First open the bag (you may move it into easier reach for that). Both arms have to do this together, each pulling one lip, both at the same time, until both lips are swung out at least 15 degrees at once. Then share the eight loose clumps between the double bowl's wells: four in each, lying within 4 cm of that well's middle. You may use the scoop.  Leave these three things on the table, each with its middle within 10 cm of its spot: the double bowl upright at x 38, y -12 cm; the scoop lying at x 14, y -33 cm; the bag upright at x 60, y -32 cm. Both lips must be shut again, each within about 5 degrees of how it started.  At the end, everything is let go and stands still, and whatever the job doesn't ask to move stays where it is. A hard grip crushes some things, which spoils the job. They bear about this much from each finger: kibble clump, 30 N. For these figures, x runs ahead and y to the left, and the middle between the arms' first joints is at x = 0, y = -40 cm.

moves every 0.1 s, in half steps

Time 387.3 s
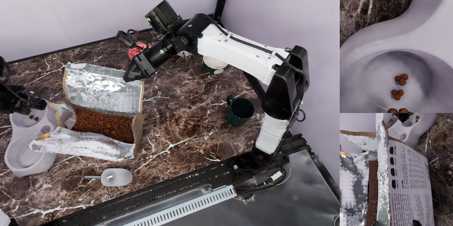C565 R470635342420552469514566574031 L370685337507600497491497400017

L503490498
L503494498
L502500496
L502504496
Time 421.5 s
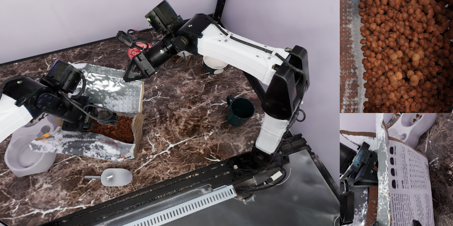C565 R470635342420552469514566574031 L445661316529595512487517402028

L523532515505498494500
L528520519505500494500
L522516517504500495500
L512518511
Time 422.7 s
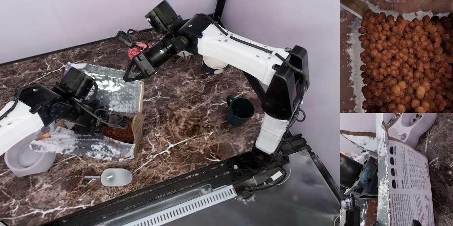C565 R470635342420552469514566574031 L453664317532593515488520403028

L504520509
L504524509
L504524509498500501495
L503524508497500502495
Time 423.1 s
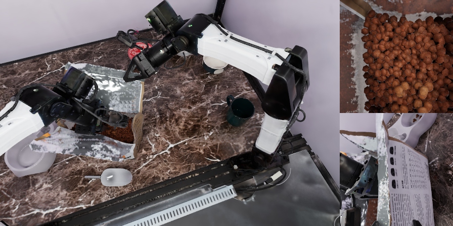C565 R470635342420552469514566574031 L453664317533593516488521403026

L502524506497500502495
L502522503495500503495
L502522503495500503495
L502522503495500503495
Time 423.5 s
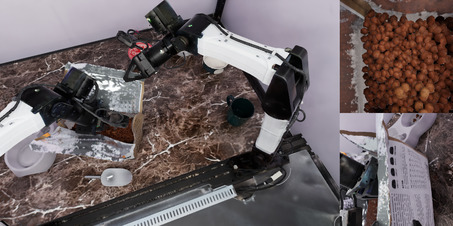C565 R470635342420552469514566574031 L453665317532593516488521403019

L501518504497500502495
L500510503498500501495
L500506500498500501495
L500506500498500501495
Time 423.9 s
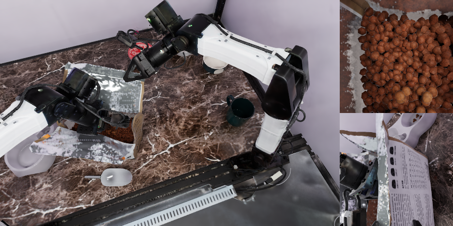C565 R470635342420552469514566574031 L453666318532593516488520403017

L500504500498500501495
L500504500498500501508
L500504500
L500504500
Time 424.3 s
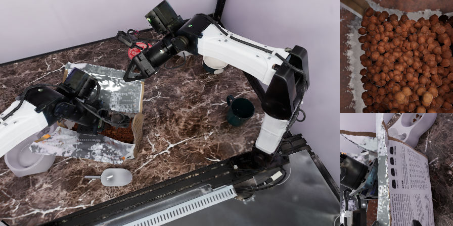C565 R470635342420552469514566574031 L453666318532593516488520403017

L500504500
L499504498
L499504498
L499504498
L500504500
L497492500
L494480499
L484444494
L475408488
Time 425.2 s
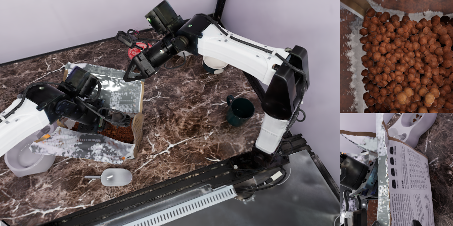C565 R470635342420552469514566574031 L453665318531594514488518402017

L456366487
L441342485
L419340482502498499500
L402348476497496500500
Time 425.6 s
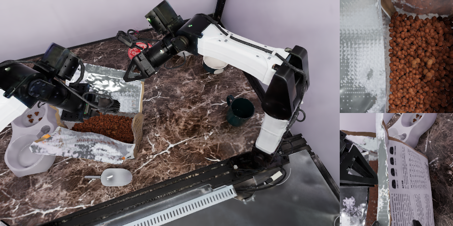C565 R470635342420552469514566574031 L447644320531593518490522403017

L397382465494488499500
L400412458489482498500
L422452455487484499500
L423464454489474495500
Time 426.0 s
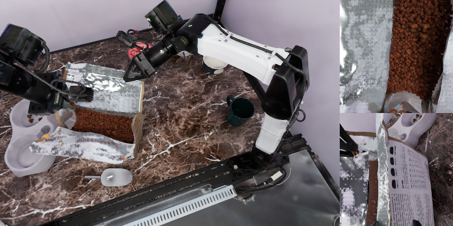C565 R470635342420552469514566574031 L433635319527595516500517401017

L422470455494464492500
L415482452498454490500
L411490453500446490500
L415496462503444490500
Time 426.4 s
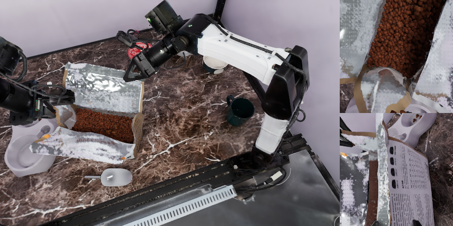C565 R470635342420552469514566574031 L420638312524596514521509403017

L420502473506442491500
L420508480506442491500
L419512482505440494500
L420518483507442495500
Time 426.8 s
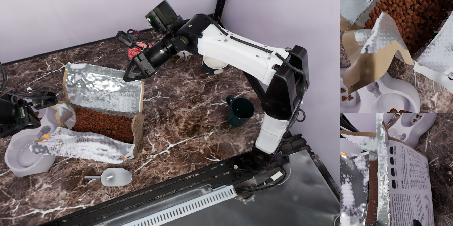C565 R470635342420552469514566574031 L408644308521596516547504412017

L422526484508442497500
L443516489510456498500
L450524491510460498500
L453530496512462499500
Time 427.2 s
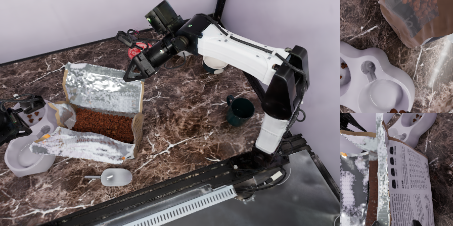C565 R470635342420552469514566574031 L400651305518597517566501425017

L454538493510462498500
L448544495510460500500
L446544499512458499500
L448542500513460501500
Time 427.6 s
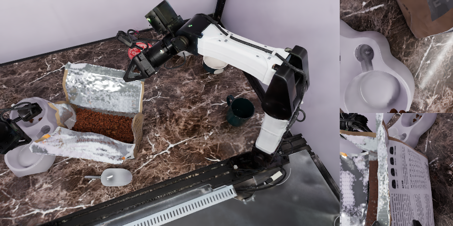C565 R470635342420552469514566574031 L393662302515597516578498438017

L448546500511458502500
L447546501511458502500
L448544502511460502500
L449540504512462504500
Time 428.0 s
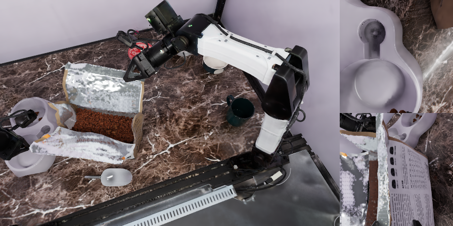C565 R470635342420552469514566574031 L386673299512598516589497454017

L456532507514468502500
L463524507512472504500
L466518507511476502500
L470512506510480503500
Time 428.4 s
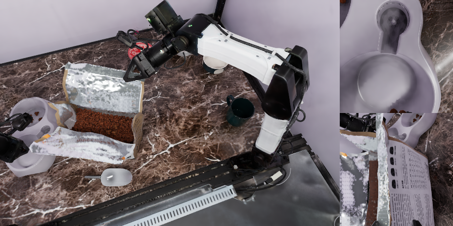C565 R470635342420552469514566574031 L382679299509598519594498465017

L475510506510484503500
L480510502507486503500
L480510502507488503500
L480510502506488501500
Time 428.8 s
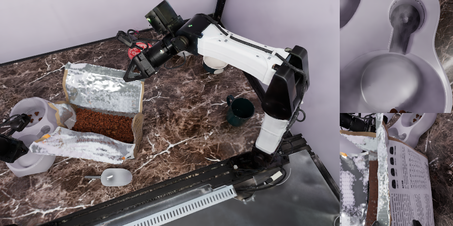C565 R470635342420552469514566574031 L380681299508598520596498470017

L480510499506488501500
L480508499506488501500
L486504500506490501500
L487498502507492503500
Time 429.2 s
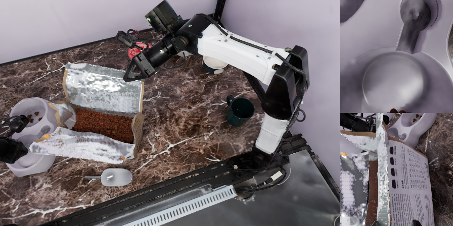C565 R470635342420552469514566574031 L379683299507598520597498474017

L490496502507494503500
L490494500504496502500
L492494499504496502500
L492494499
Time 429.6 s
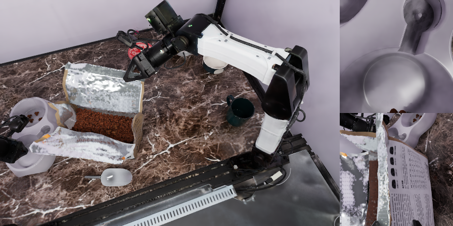C565 R470635342420552469514566574031 L379684299507598520597498475017

L493494500
L496492501
L497492502
L498490501
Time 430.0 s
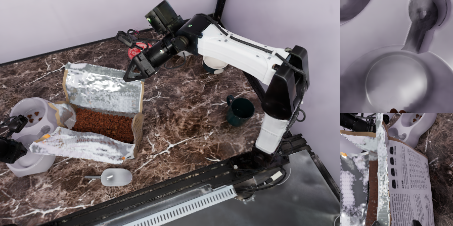C565 R470635342420552469514566574031 L378684299506598521597499476017

L498492501
hold
hold
hold
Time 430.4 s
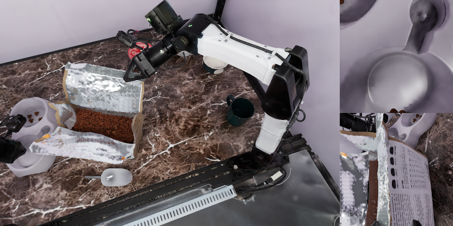C565 R470635342420552469514566574031 L378683299506597522597500477017

hold
L504516509
L505530521
L509544530
L510556535
L511562526
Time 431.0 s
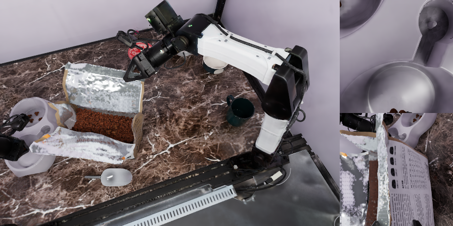C565 R470635342420552469514566574031 L377688302506597522597499478017

L509560516
L506550508
L506540508
L505526511
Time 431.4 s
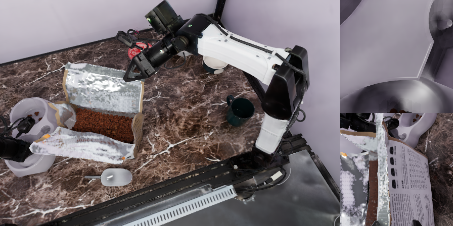C565 R470635342420552469514566574031 L378694302506597522598499478017

L505516511
L506512505
L507512503
L508512501497502500514
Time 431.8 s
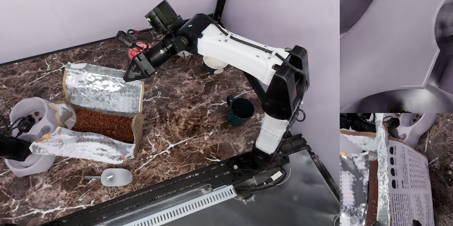C565 R470635342420552469514566574031 L377695304505597524598500478018

L507512500497502500511
L509512499497502500508
L506508498
L504504499
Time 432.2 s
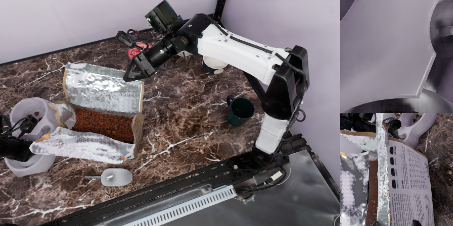C565 R470635342420552469514566574031 L378696303505597522597500477028

hold
L501484502
L503468500500498500500
L508430501499492498500
L513392505502486499500
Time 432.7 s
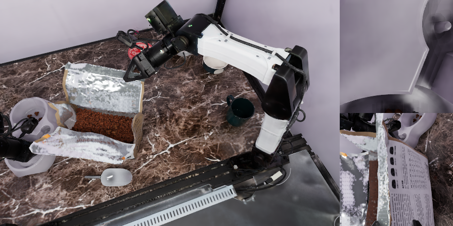C565 R470635342420552469514566574031 L379694303506598520598499478028

L523356515504476499500
L531344513506468498500
L529382499499468496500
L523424484494470495500
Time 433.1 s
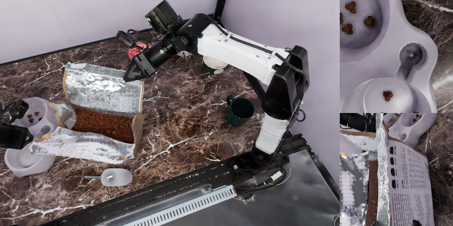C565 R470635342420552469514566574031 L384675308504596527599499489028

L509462479490478497500
L503476483493486497500
L498474494500492500500
L497472502
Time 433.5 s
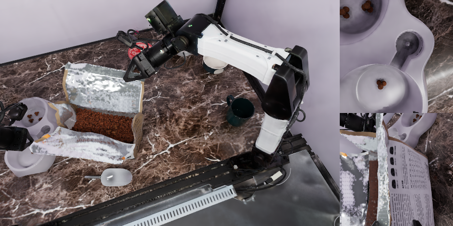C565 R470635342420552469514566574031 L385675305504598521600497496028

L496472505
L496472505
L496474505
L498480501
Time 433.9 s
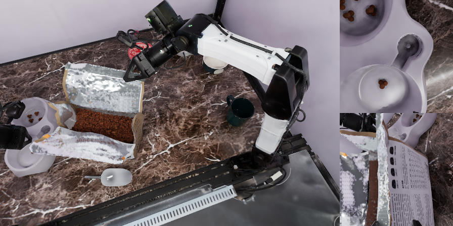C565 R470635342420552469514566574031 L385672305503597523600498497028

L498488501
hold
hold
hold
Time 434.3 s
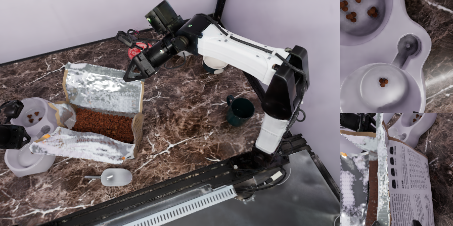C565 R470635342420552469514566574031 L385671305503597524600498497028

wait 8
L514478502499488498500
L528454505499478498500
L546426509498462497500
L556412507497454495500
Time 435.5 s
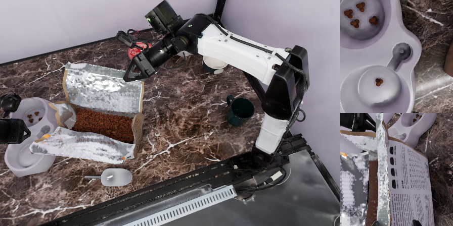C565 R470635342420552469514566574031 L389662308501596526600497505028

L559410500494444492500
L556414492490438492500
L555426488489436491500
L557434487489436491500
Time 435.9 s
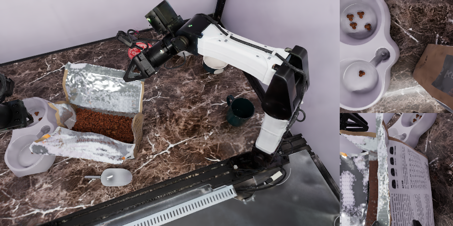C565 R470635342420552469514566574031 L399646311500596529595492529028

L557450487490436490500
L556462490494436487500
L559472493498436487500
L558476496500436486500
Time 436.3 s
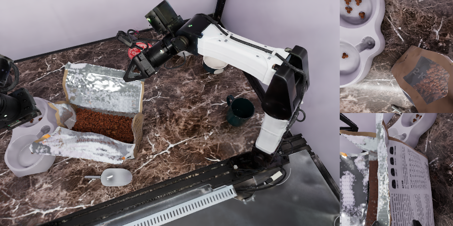C565 R470635342420552469514566574031 L410638312499596528584485552028

L560474502502436486500
L561474506505438487500
L560474509505438487500
L559474507505438487500
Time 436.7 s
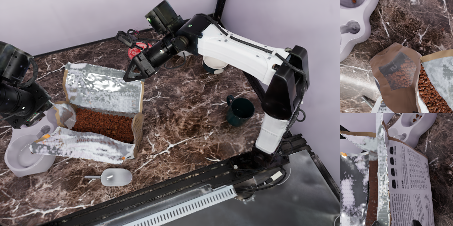C565 R470635342420552469514566574031 L421633314499595532566476571028

L563478507505438487500
L568482503505440487500
L575496496501448487500
L579506494499454488500
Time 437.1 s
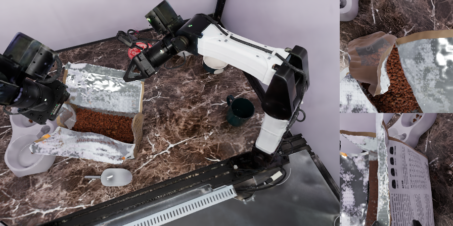C565 R470635342420552469514566574031 L434629316500593536545468583028

L572514491498462490500
L571526489494468495500
L571534487493474497500
L571538487492478499500
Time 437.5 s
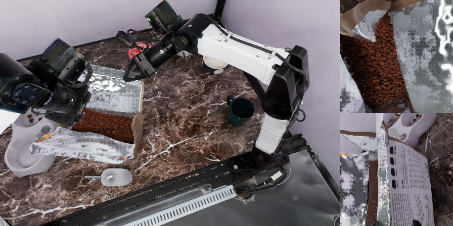C565 R470635342420552469514566574031 L447632315501594534532468589028

L565554484489484505500
L557566484485490510500
L548572485485494513500
L534574489483496514500
